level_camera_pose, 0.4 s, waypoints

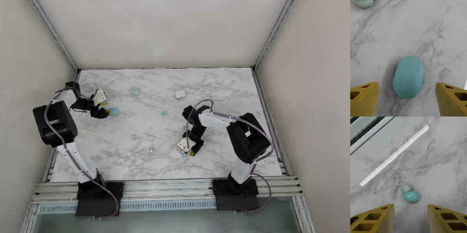R 68 897 316, -31 87 -39, -77 2 64, 38. L -352 878 550, 60 74 29, 44 -1 -90, 60. Camera 938, 1 87 50, 100 -1 0
R517724329469587461423502564038 L412720387560574529544499410060

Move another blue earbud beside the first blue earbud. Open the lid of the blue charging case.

R516729327468587461426503567039 L412720388562575524536500407060
